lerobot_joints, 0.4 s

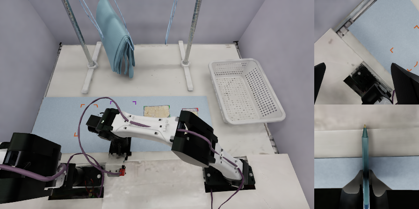R joints 73 136 112 -71 -19 -109, 110 129 27, -34 2 -94, -1 100 2, 7. L joints 94 68 97 -92 32 35, 62 493 333, 50 42 -75, 74 -66 12, 90. Camera -10 7 692, 44 -3 -90, -1 -100 3
{"right_j1.pos": 72.6, "right_j2.pos": 135.5, "right_j3.pos": 111.6, "right_j4.pos": -71.1, "right_j5.pos": -19.3, "right_j6.pos": -109.3, "right_grip.pos": 8, "left_j1.pos": 94.0, "left_j2.pos": 67.8, "left_j3.pos": 97.1, "left_j4.pos": -92.1, "left_j5.pos": 32.3, "left_j6.pos": 35.4, "left_grip.pos": 99}

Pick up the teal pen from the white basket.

{"right_j1.pos": 72.9, "right_j2.pos": 135.3, "right_j3.pos": 109.8, "right_j4.pos": -71.2, "right_j5.pos": -19.4, "right_j6.pos": -109.5, "right_grip.pos": 0, "left_j1.pos": 94.0, "left_j2.pos": 67.8, "left_j3.pos": 97.1, "left_j4.pos": -92.1, "left_j5.pos": 32.3, "left_j6.pos": 35.4, "left_grip.pos": 100}
